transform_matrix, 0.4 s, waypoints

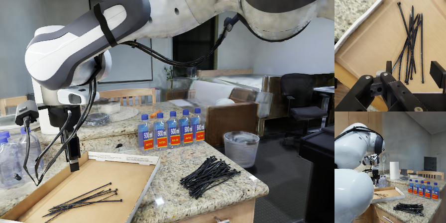R 591 443 152, 2 0 -100, 99 13 2, 59. Camera 11 435 422, 87 -43 -24, -45 -89 -2
matrix: -0.133 0.991 0.015 0.591 0.991 0.133 0.004 0.443 0.002 0.015 -1.000 0.152; gripper: 0.059

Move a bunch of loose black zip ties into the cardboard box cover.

matrix: -0.137 0.990 -0.006 0.580 0.991 0.137 0.001 0.437 0.002 -0.006 -1.000 0.163; gripper: 0.060
